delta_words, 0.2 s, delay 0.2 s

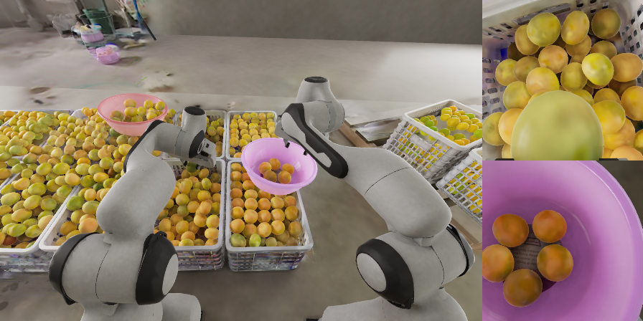R 230 549 599, 0 100 0, 83 0 -55, 66. L -207 654 600, -20 98 1, 96 20 -19, 44. Camera 1083, 1 72 69, 100 -1 0

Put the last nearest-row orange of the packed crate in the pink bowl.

R tipaway 0 open 2 L right 47 up 10 near 38 ccw 2 tipright 2 close 3
